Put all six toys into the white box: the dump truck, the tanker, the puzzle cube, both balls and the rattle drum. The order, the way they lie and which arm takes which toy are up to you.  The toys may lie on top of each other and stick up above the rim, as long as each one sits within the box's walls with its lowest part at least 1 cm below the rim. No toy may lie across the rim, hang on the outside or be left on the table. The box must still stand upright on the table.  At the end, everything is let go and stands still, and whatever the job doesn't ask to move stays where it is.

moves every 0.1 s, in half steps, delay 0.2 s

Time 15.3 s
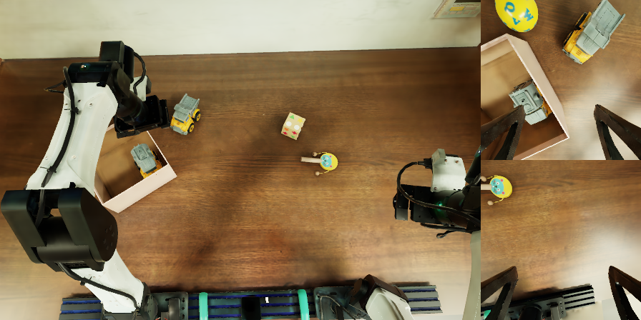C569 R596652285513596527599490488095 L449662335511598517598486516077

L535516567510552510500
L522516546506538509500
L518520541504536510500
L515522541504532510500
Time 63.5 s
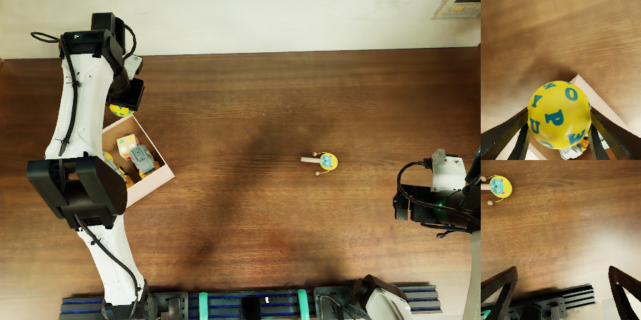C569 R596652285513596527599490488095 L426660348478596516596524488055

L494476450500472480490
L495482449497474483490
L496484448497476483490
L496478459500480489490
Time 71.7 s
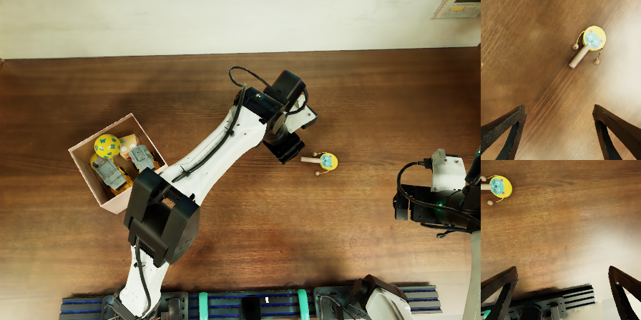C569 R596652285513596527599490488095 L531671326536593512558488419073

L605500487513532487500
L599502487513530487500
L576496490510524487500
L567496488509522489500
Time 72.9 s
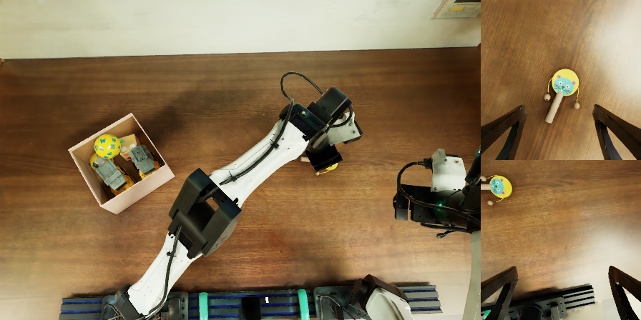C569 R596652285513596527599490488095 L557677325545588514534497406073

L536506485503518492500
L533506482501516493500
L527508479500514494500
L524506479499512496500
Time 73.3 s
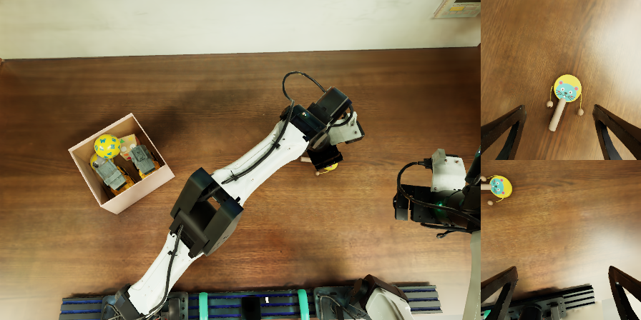C569 R596652285513596527599490488095 L559678326548587515530500405073

L520506478497510497500
L519506476497510497500
L519506476497510497500
L519506476496508499500
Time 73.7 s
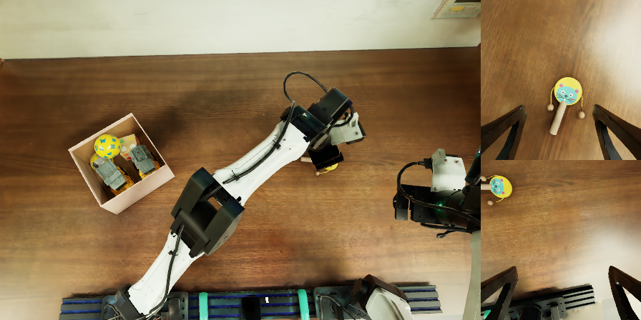C569 R596652285513596527599490488095 L560678327549586515528501404073

L517504480496508499500
L511504489
L506498497
L503488503
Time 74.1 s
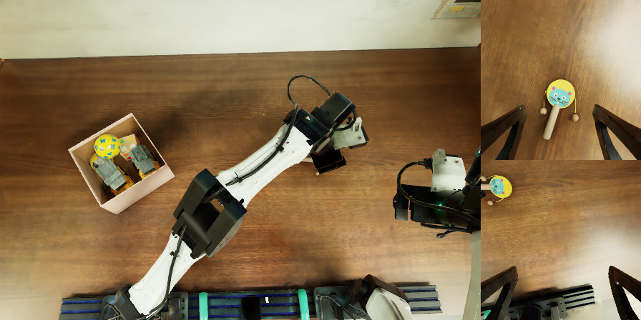C569 R596652285513596527599490488095 L562679324549586512525499403073

L503484506
L503488506
L501492504
L500496503
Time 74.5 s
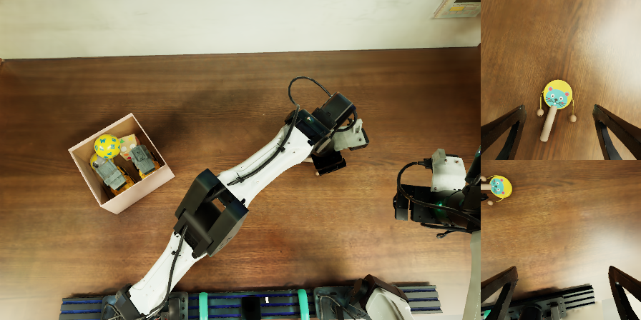C569 R596652285513596527599490488095 L562679323550586511524498403073

hold
hold
hold
hold
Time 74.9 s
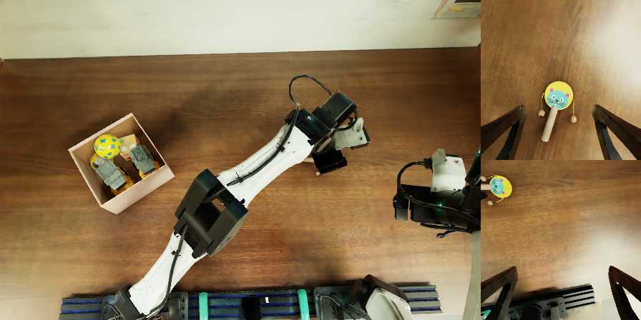C569 R596652285513596527599490488095 L562679323550586511524499403073

L503530503500496500500
L508560506
L503564503
L492594491493494507500
L492604491494492506500
L492584491494492506500
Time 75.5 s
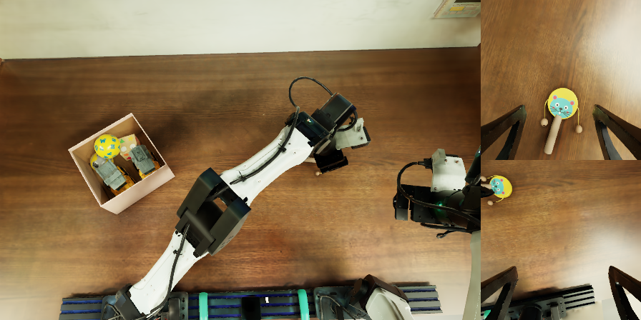C569 R596652285513596527599490488095 L565682326553584514524501403073

L492568491493494510500
L500548497496494507500
L504530501499496504494
L506514503500496503494
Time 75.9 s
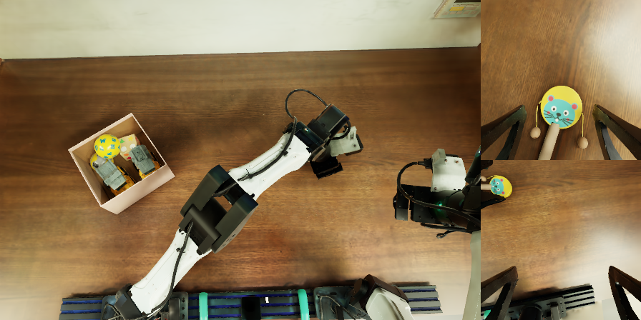C569 R596652285513596527599490488095 L564693325552585513525499403073

L506502503
hold
L501504499
L500506497
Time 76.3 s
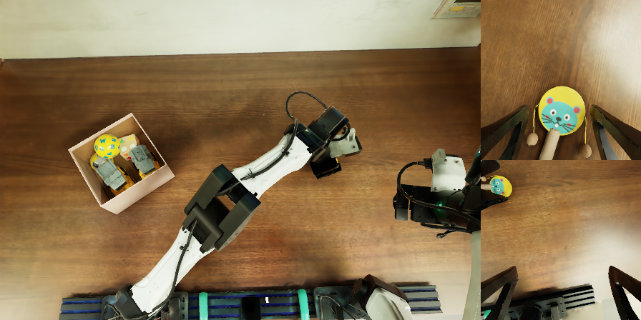C569 R596652285513596527599490488095 L565695326551585512526499403068

L500504497500496503491
L499504499500496503491
L497504500
L499504501
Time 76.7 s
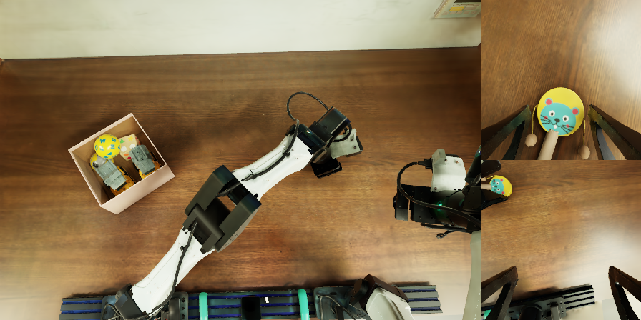C569 R596652285513596527599490488095 L565695325550585513527499404060

L497504500
hold
L499502499500502500460
L499502499500502500460
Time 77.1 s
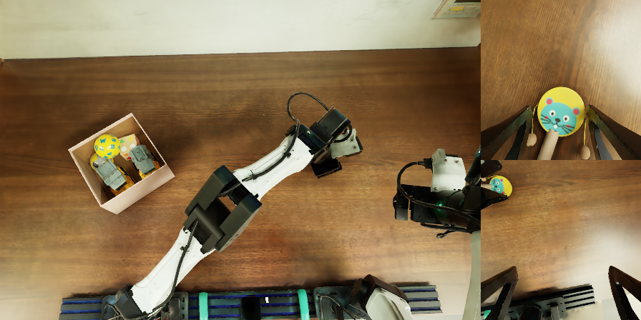C569 R596652285513596527599490488095 L565695325550586514528499404060

L499502499500502500460
L499502499500502500460
L499502499500502500460
L503452503
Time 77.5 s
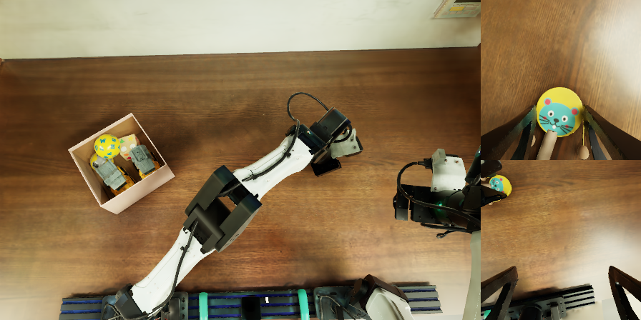C569 R596652285513596527599490488095 L565695325550586514528499404050

L507402504
L484384510501496496490
L460390516506490492490
L429412510503484497490
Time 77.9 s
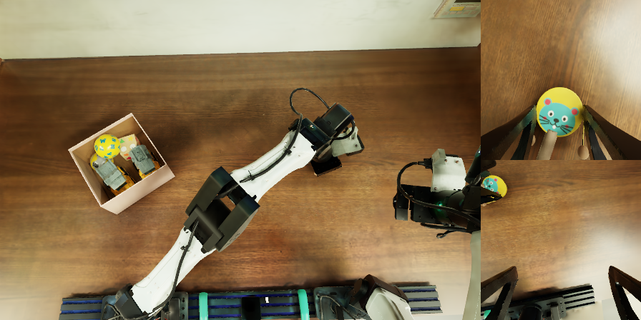C569 R596652285513596527599490488095 L564688325547588512528498404050

L416406515503478497490
L438414522506480494490
L436420520506480494490
L429430510504478499490
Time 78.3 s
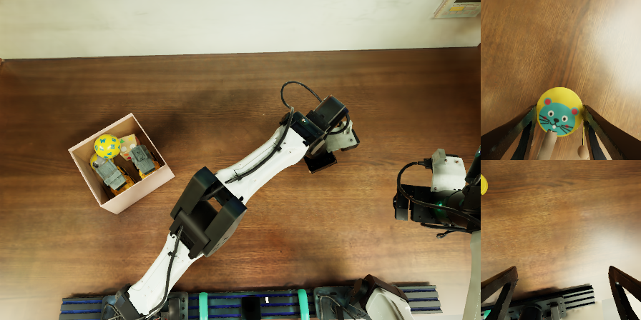C569 R596652285513596527599490488095 L555681324545589513534497406050

L418432508504476499490
L411424512506474497490
L408422514507472496490
L409428513507472496490
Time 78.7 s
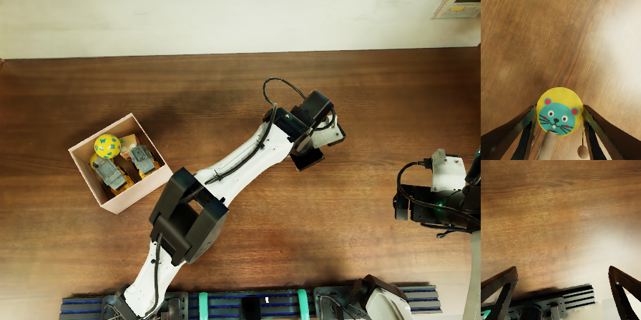C569 R596652285513596527599490488095 L545678323541590514541496409050

L409436510507474496490
L409440507509474497490
L407444505509474497490
L407444505509472497490
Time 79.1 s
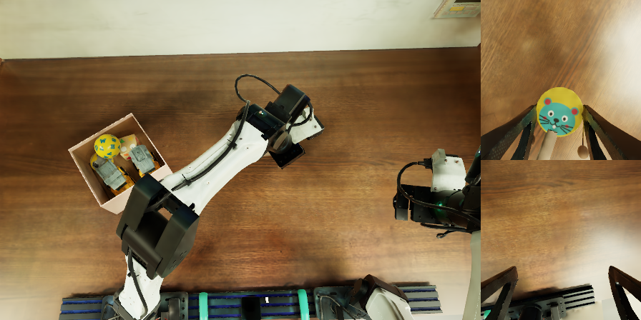C569 R596652285513596527599490488095 L531672323538591519551496414050

L405446506509472497490
L404448505509472497490
L404452502509474497490
L404454499509474497490
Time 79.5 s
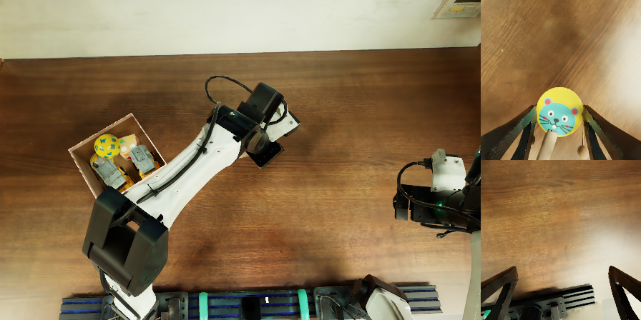C569 R596652285513596527599490488095 L517668323534591523561497421050

L404456499509474497490
L404460496509474497490
L404462496509474497490
L405462495507474499490
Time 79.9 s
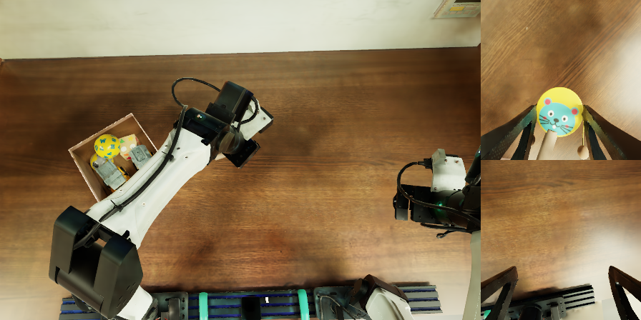C569 R596652285513596527599490488095 L501664322530591529572498430050

L407462496507474499490
L405466492507476499490
L404470490507476499490
L405470489507476499490
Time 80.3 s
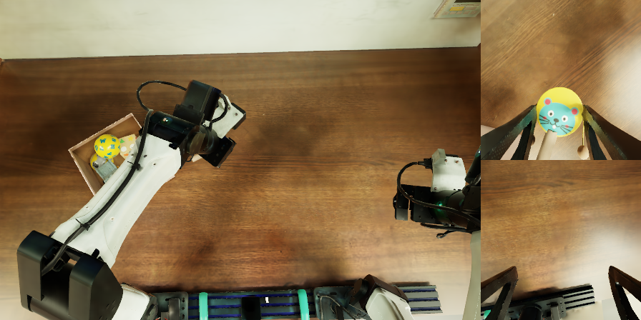C569 R596652285513596527599490488095 L489662322527590533579498439050

L408472489507478499490
L411472486508480500490
L412474485507480499490
L414474483507482499490
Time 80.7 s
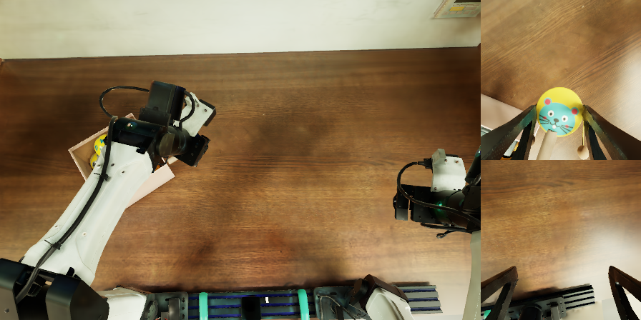C569 R596652285513596527599490488095 L474659322523590538587499450050

L414476486509482497490
L415478485509482497490
L418480485509482497490
L420480486510484496490
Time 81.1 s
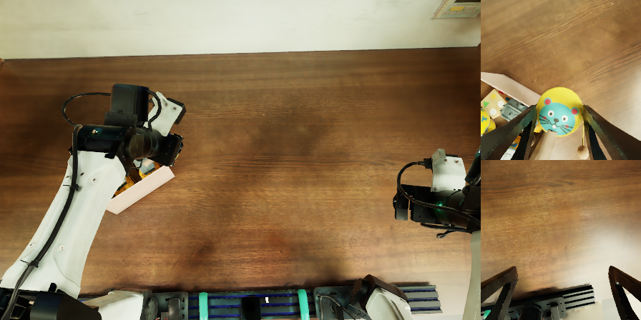C569 R596652285513596527599490488095 L459658321517589542592500462050

L448482487507490496490
L453482490509492497490
L456482492510494496490
L453482492510492496490
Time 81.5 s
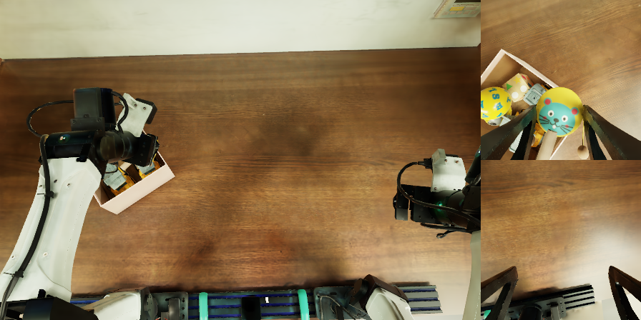C569 R596652285513596527599490488095 L446657321513589545596500472050

L465482493509494497490
L476488495510496499490
L480492497510496499490
L479496496509496497490
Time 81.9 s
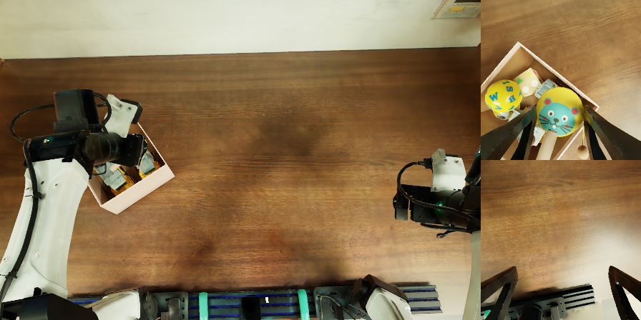C569 R596652285513596527599490488095 L440657320512588546597499476050

L480494494509496497490
L482496496509496497490
L484496496507498499490
L484496496507496499490
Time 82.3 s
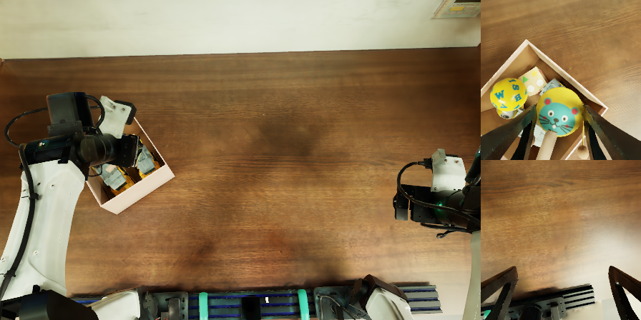C569 R596652285513596527599490488095 L436658321511587547598499479050

L486496497507498499490
L492496494507498499490
L494492494506500497490
L497492494
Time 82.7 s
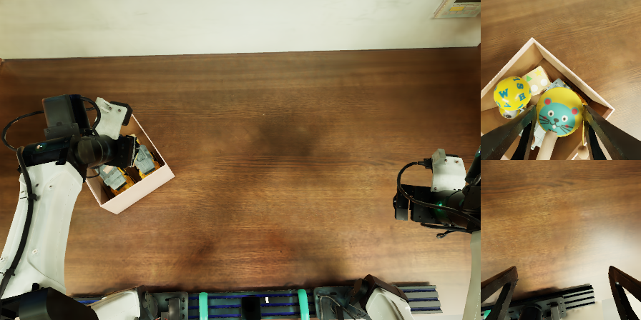C569 R596652285513596527599490488095 L434659321510587548598499481050

L497490494
L497490494
L497488494
L499488496
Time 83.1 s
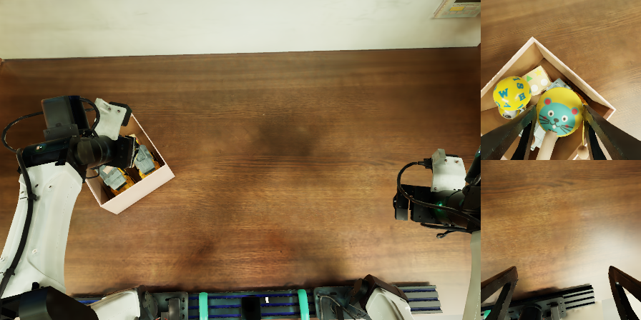C569 R596652285513596527599490488095 L434660321511587549598499481050

L500488497
L500492500
hold
hold
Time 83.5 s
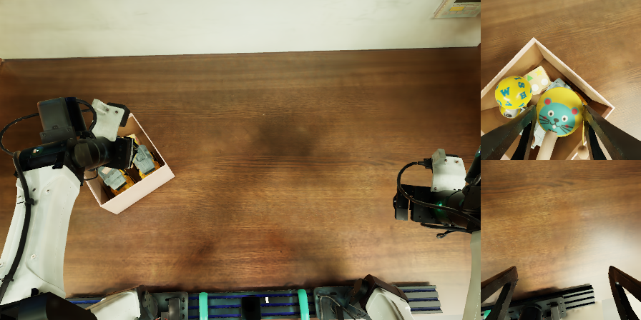C569 R596652285513596527599490488095 L434658320511586550598498481050

hold
L496508501
L494518503
L496530501
L499540499
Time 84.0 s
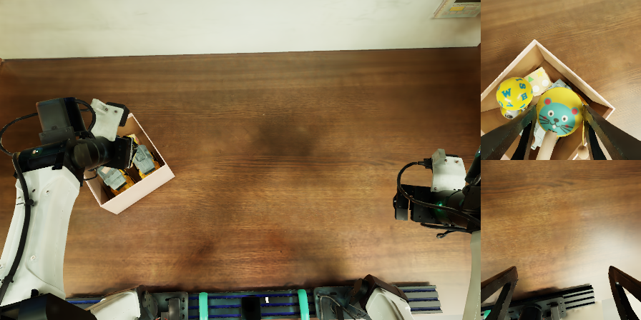C569 R596652285513596527599490488095 L434659321511585551598499481050

L500554497
L500564497
L501572496494500500490
L501580493493500499490
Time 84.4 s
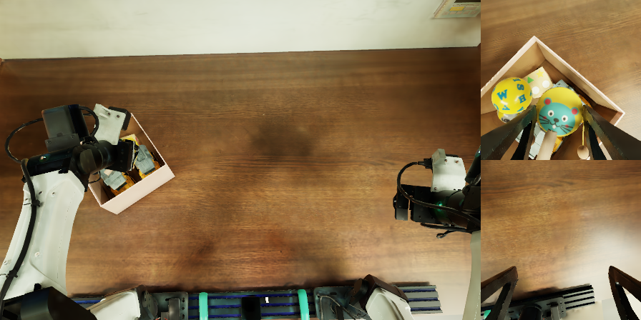C569 R596652285513596527599490488095 L433664321511584553598500481050

L503570492490500498490
L503554492490500498490
L500532497493500499518
L500524497493500499518
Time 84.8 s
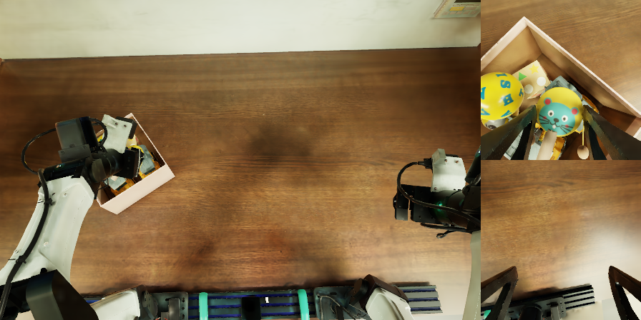C569 R596652285513596527599490488095 L433673320511584553598500481050

L500522497493500499515
L500520497494500500500
L499520499494500500500
L500520497493500499500
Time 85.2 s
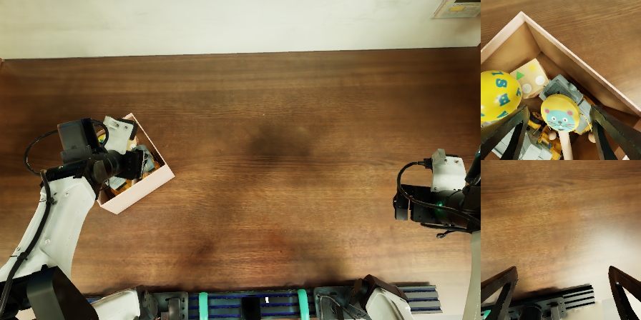C569 R596652285513596527599490488095 L433674320511584553598500481067

L497482503494500500500
L497440508
L497408500504498501511
L497394491511498503511
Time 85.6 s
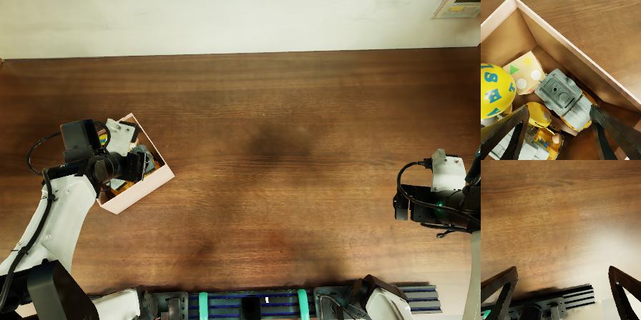C569 R596652285513596527599490488095 L434675318512588546598496481067

L502418476511498503505
L500436483513500504500
L500458486511500503500
L502472484507500501500
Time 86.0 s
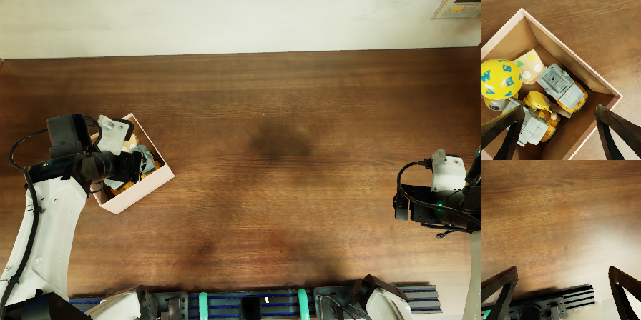C569 R596652285513596527599490488095 L434666315512587548598497481077

L504480482
L506486477
L506488477
L506488477
